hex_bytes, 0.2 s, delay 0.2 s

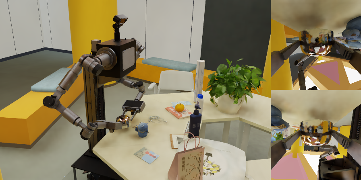R -109 819 1549, 49 37 79, -87 13 48, 80. L -66 817 1628, -40 37 -84, 87 -13 -47, 84. Base. Camera 887, 0 34 94, 100 0 0

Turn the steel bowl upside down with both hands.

8A080C8407DC80E8523408A57F88468348147A729D800800800
